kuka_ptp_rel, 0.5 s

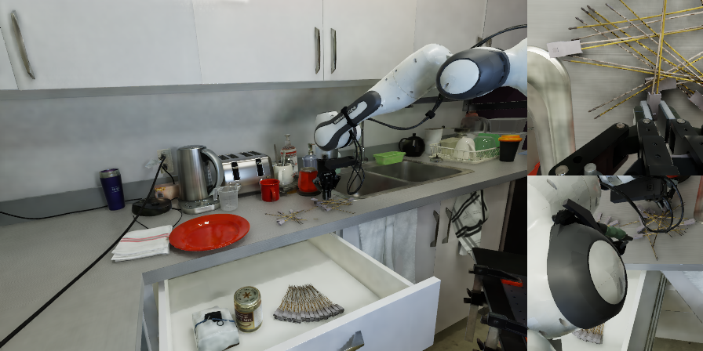R joints -16 42 -8 -82 6 124 11, 674 -279 20, 0 0 -100, 59 80 0, 12. Camera 368 707 383, 51 -83 -24, -86 -51 -7

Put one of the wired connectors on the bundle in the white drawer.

PTP_REL {A1 0.12, A2 -3.15, A3 -0.29, A4 1.28, A5 -0.45, A6 -4.36, A7 0.20}
GRIP(0.0)
